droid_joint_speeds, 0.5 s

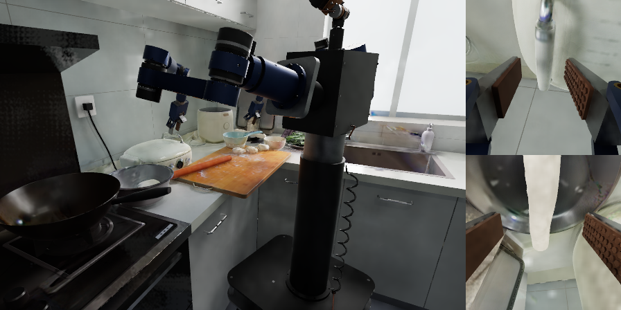R joints -11 42 -66 -97 -50 44, 714 -465 109, 44 -4 -90, 10 100 0, 69. L joints -4 68 -51 96 -57 -65, 695 152 177, 52 -8 -85, -18 96 -20, 41. Camera -453 883 490, 66 -68 -32, -71 -70 0

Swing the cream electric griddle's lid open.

[0.00, 0.00, 0.00, 0.00, 0.00, 0.00, 0.08, 0.07, 0.13, 0.21, -0.02, 0.07, 0.08, 0.49]
